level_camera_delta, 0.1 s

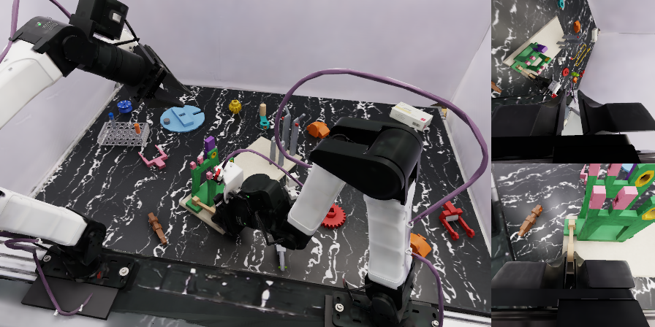R -68 689 548, -74 37 56, 60 1 80, 12. L -129 399 615, 60 62 51, 59 -77 24, 24. Camera 716, 0 69 72, 100 0 0

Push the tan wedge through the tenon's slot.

R491501506499501499488 L500500500500500500499
